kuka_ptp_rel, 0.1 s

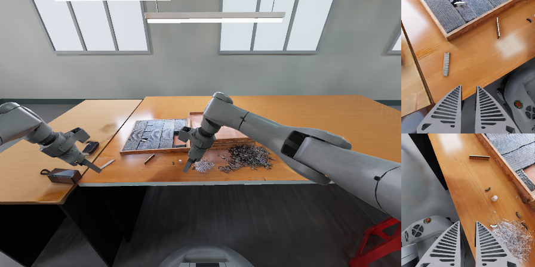R joints -11 -11 -62 -76 8 -73 51, 436 87 80, 14 36 -92, 93 -38 0, 31. L joints 28 67 39 -69 -16 48 -63, 431 515 80, 32 -19 -93, -51 -86 0, 31. Base. Camera -117 25 630, 84 0 -54, 0 -100 0

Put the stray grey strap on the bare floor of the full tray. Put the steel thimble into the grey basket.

R: GRIP(32.0)
L: GRIP(31.2)
SET_base({forward 4.9, left 0.0, turn_left 0.08})
